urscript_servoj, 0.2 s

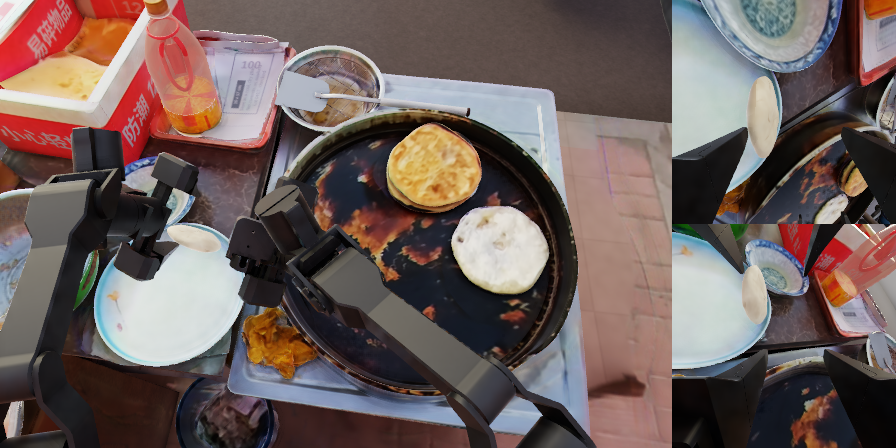R joints 34 115 90 -12 -1 -37, 467 77 143, 63 47 -61, 77 -44 46, 51. L joints 0 124 114 -57 17 -57, 513 202 128, 38 -29 -88, 71 -51 48, 86. Camera 152 -3 753, 46 -6 -89, -13 -99 0
servoj([0.6009, 2.0149, 1.5699, -0.2147, -0.0256, -0.6492]) # right
rq_move(104) # right
servoj([0.0071, 2.1668, 1.9947, -0.9882, 0.2917, -1.0024]) # left
rq_move(0) # left

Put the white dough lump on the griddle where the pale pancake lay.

servoj([0.7046, 1.9752, 1.4942, -0.0293, -0.0008, -0.4705]) # right
rq_move(101) # right
